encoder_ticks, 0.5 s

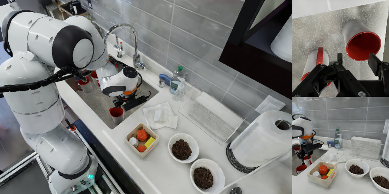R joints 12 13 10 -152 44 162 -102, 373 163 189, -6 24 -97, -98 15 9, 50. Camera 76 -370 1047, 41 45 -79, 74 -68 0
2184,2192,2165,321,2549,3888,882,50

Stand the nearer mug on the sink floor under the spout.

2145,2269,2214,365,2602,3921,740,49
